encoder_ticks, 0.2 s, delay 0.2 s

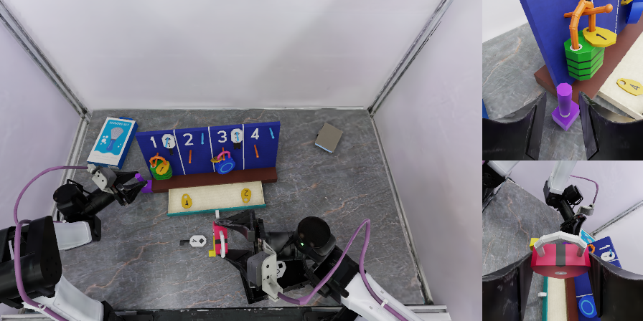R joints 42 61 38 19 -48 -43, 181 10 277, -1 100 -3, 77 3 64, 66. L joints 18 109 36 62 63 12, 411 283 88, 71 -70 -8, -70 -71 -1, 40. Camera 56 -23 877, 47 -2 -88, -2 -100 1
2524,2747,2484,2268,1501,1555,66,2258,3294,2455,2755,2766,2181,40

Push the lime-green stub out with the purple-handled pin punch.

2524,2747,2484,2268,1501,1555,25,2258,3294,2455,2755,2764,2181,0
